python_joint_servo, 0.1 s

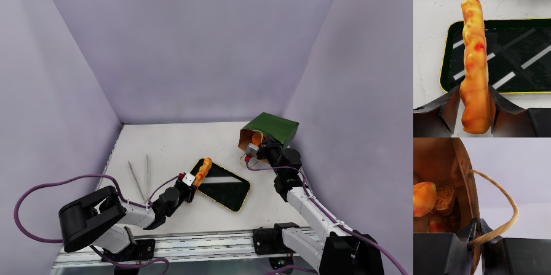R joints 1 60 28 29 -10 -82, 374 -299 263, 98 20 -5, 8 -14 99, 8. L joints -55 89 14 56 -20 -4, 247 51 67, 79 -53 -30, -56 -83 -3, 37. Camera -93 -3 819, 65 -3 -76, -4 -100 0
right.servo_j([0.023, 1.042, 0.488, 0.501, -0.174, -1.432])
right.gripper.move(0.008)
left.servo_j([-0.957, 1.553, 0.250, 0.980, -0.346, -0.074])
left.gripper.move(0.037)

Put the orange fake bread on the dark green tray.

right.servo_j([0.018, 1.056, 0.490, 0.471, -0.223, -1.426])
right.gripper.move(0.000)
left.servo_j([-0.948, 1.563, 0.228, 1.033, -0.349, -0.097])
left.gripper.move(0.076)
